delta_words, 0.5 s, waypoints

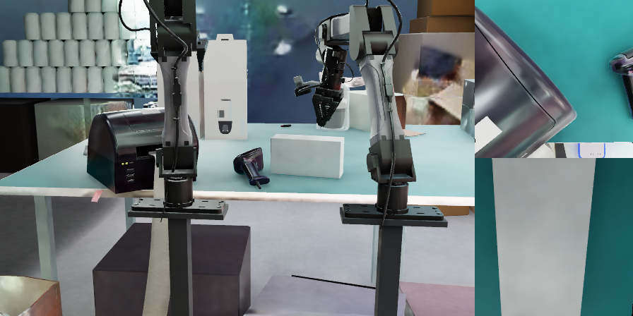R 242 210 1476, -15 99 6, 29 -1 96, 94. L -143 62 1409, 7 89 45, 99 -2 -12, 94. Camera 369, 0 21 98, 100 1 0

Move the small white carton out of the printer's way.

R left 37 down 65 away 5 tipnear 2 cw 3 L right 0
